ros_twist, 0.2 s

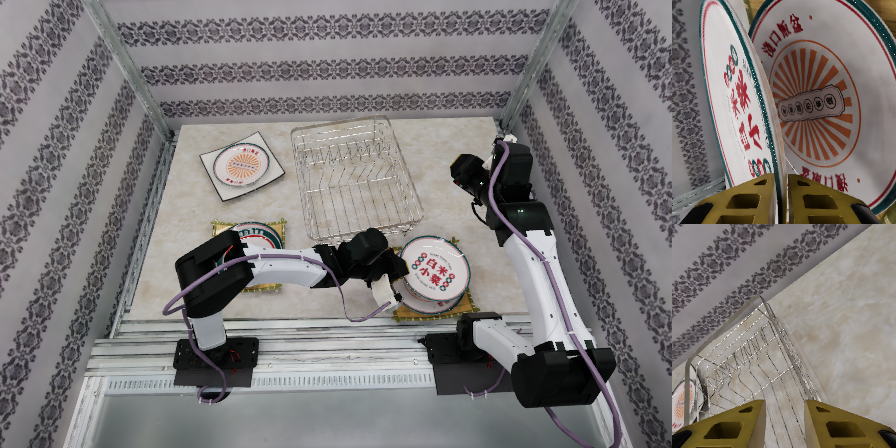R 329 -280 291, 87 11 -48, -21 -80 -56, 17. L 163 -154 97, 13 -79 -60, -12 59 -80, 3. Camera -196 -2 939, 51 1 -86, -2 -100 -2

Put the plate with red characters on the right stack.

right_twist: {linear: {x: 0.000, y: 0.000, z: 0.000}, angular: {x: 0.00, y: 0.00, z: 0.00}}
right_gripper: {position: 0.017}
left_twist: {linear: {x: -0.001, y: 0.002, z: -0.074}, angular: {x: 0.02, y: -0.01, z: -0.06}}
left_gripper: {position: 0.000}
